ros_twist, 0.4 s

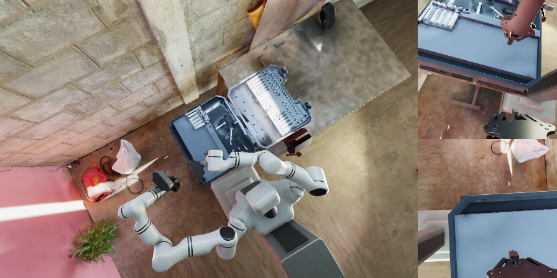R 325 118 87, 3 6 -100, 100 -6 3, 1. L 314 325 128, 1 -41 -91, -97 -24 10, 19. Camera 320 122 1086, 11 -6 -99, -51 -86 0

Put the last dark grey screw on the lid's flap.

right_twist: {linear: {x: 0.136, y: -0.169, z: 0.030}, angular: {x: 0.24, y: 0.16, z: -0.92}}
right_gripper: {position: 0.000}
left_twist: {linear: {x: 0.000, y: 0.000, z: 0.000}, angular: {x: 0.00, y: 0.00, z: 0.00}}
left_gripper: {position: 0.019}
